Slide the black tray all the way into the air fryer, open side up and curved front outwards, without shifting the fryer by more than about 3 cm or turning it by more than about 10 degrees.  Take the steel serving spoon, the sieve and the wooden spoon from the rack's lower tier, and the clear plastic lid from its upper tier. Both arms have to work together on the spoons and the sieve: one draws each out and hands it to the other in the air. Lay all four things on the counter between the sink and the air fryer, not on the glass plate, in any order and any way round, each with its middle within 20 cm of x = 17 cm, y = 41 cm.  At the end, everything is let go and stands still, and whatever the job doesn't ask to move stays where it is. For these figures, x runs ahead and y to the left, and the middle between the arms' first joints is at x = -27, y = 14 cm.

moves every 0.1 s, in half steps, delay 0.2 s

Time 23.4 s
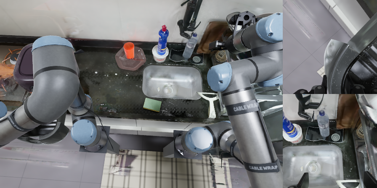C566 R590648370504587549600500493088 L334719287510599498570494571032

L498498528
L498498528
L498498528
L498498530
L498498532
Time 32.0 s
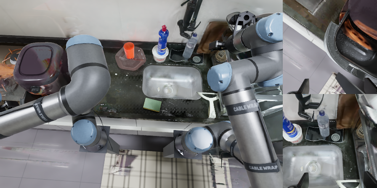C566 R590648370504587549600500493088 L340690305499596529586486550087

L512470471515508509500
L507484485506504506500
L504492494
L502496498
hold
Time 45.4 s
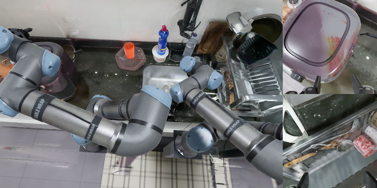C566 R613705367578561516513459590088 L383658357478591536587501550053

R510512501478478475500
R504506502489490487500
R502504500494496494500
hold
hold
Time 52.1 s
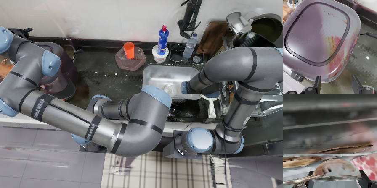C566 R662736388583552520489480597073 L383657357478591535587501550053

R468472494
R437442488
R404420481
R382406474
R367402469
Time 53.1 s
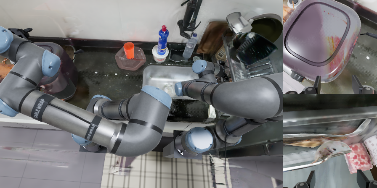C566 R639719384582553520489480597067 L383657357478591535587501550053

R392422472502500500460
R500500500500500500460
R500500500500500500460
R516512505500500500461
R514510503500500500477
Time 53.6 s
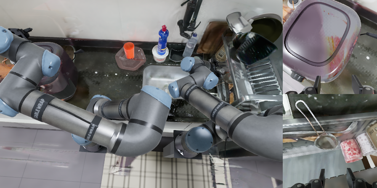C566 R622708380582553520489480597023 L383657357478591535587501550053

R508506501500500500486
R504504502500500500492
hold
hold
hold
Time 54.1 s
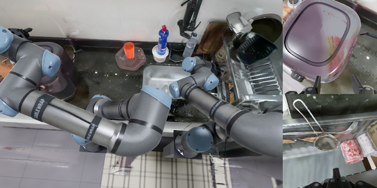C566 R624709380582553520489480597000 L383657357478591535587501550053

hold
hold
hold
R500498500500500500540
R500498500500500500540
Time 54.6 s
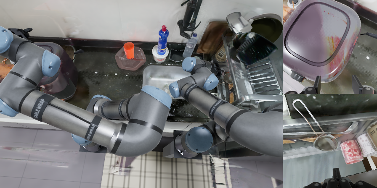C566 R624709380582553520489480597000 L383657357478591535587501550053

R500498500500500500540
R500498500500500500540
R500498500500500500526
R500498500500500500510
hold
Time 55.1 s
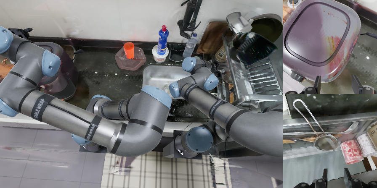C566 R624709380582553520489480597035 L383657357478591535587501550053

hold
R500504498498500502500
R503516490494500506500
R507534479487498513500
R508556467479496522500
R507576455472492532500
R504590448469486540500
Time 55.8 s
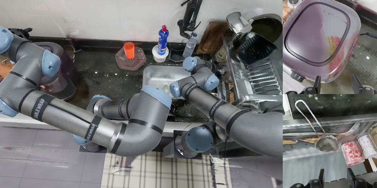C566 R625711379581556519489483598040 L383657357478591535587501550053

R498600446467478546500
R488602449470470552500
R481598453474462554500
R471588462480454554500
R466574468486450551500
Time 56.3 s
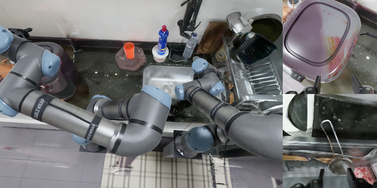C566 R625724372566574515484495599040 L383657357478591535587501550053

R462560477491446547500
R463544485499446540500
R465530490502450534500
R470520494506456526500
R478512496505468518500
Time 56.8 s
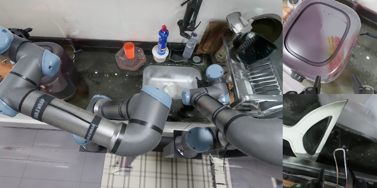C566 R620735368538590523458494591040 L383657357478591535587501550053

R484506497505478510500
R490504497502488506500
R494504496500494504500
R498504496
R500502496
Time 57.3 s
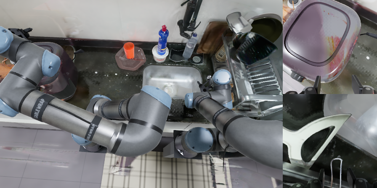C566 R617736367528591530447489584040 L383657357478591535587501550053

R500502498
hold
hold
hold
R505516508
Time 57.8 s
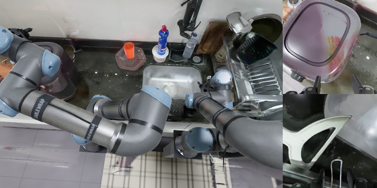C566 R617736367526592530446488584040 L383657357478591535587501550053

R512548521498504504500
R516564529498504504500
R514556527498504504500
R512538521
R507522514
R505510508
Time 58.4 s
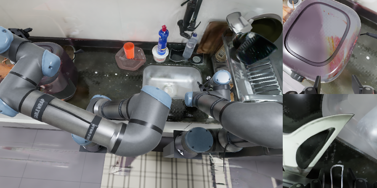C566 R618743369526592528448489584040 L383657357478591535587501550053

R502504506
R500500504
R500498504
hold
hold
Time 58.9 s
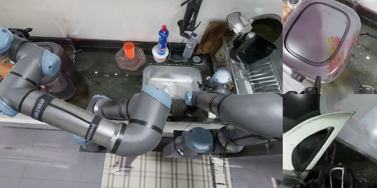C566 R619745370525593528448488585040 L383657357478591535587501550053

hold
hold
hold
R500500498500500500460
R500500498500500500460
R500500498500500500460
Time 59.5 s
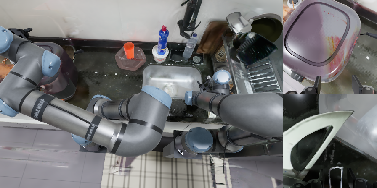C566 R619744371525593528448488585040 L383657357478591535587501550053

hold
R500502498500500500474
R500502498500500500477
R500502500500500500477
R500500500500500500477
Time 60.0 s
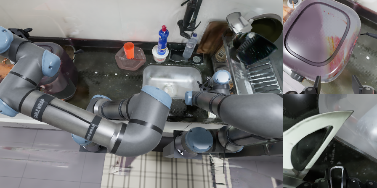C566 R619744371525592528448488585024 L383657357478591535587501550053

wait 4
R474462504
R448424506
R411396510
R381384514
R361382514
R388410510
R380412510
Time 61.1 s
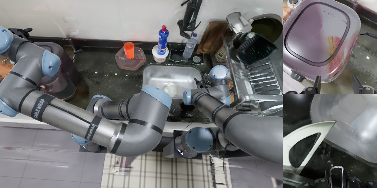C566 R608733372525593528448489585023 L383657357478591535587501550053

R374412511
R361404514
R388422510
R420444508
R454466503
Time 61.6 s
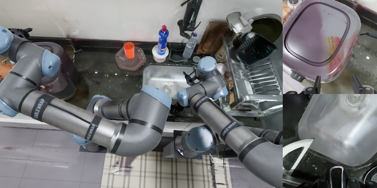C566 R591721373525593528448489585023 L383657357478591535587501550053

R478482502
R490490503
R494494502
R498496502
hold
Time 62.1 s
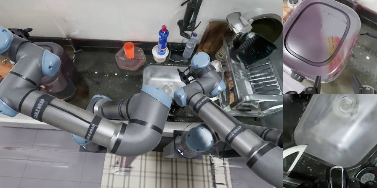C566 R583715374525593528448488585023 L383657357478591535587501550053

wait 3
R498500502500500502490
R487498509505502508490
R467494518511506515490
R444486532518508525490
R419478544526512534490
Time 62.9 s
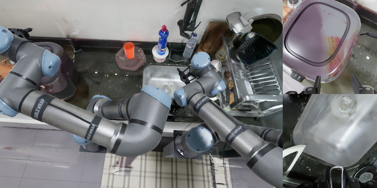C566 R582715375524593530449486585023 L383657357478591535587501550053

R395468552531514546490
R374456559538516555490
R354440560541518565490
R338422558541516575490
R325404552542516585490
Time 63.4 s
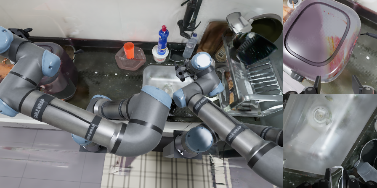C566 R570710382509591542459465584023 L383657357478591535587501550053

R318386541541512593490
R315368527537508600490
R318352509533504602490
R325338490529498604490
R337328469528492606490
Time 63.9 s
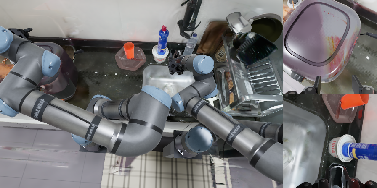C566 R544695390475575561488435575023 L383657357478591535587501550053

R350322450523486605490
R369322431519482601490
R386326416515476597490
R405336404512474591490
R425348399510470584490
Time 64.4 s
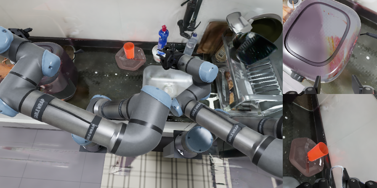C566 R519669386440541568524428565023 L383657357478591535587501550053

R443364398507470574490
R457384401507470564490
R470404410506474552490
R479426425503478542490
R486448445502484530490
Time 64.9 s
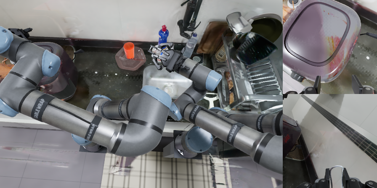C566 R508645370419504559545440566023 L383657357478591535587501550053

R491468463501488518490
R496484478501492510490
R497494488500496504490
R498500494
hold
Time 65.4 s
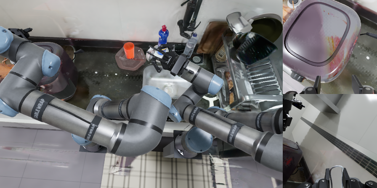C566 R506638364415494553547445569023 L383657357478591535587501550053

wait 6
L508502505502502496500
L530508522503506486500
L565516543502512470500
L611522570502520450500
L663526591499526430500
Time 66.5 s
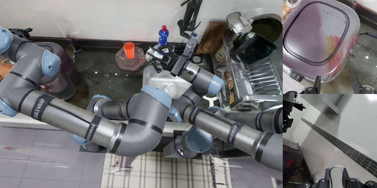C566 R506638363415493552547445569023 L385658358482591536587498549053

L714524599494532412500
L760516598485534397500
L712508573484528417500
L737494559474526412500
L760480542461526407500
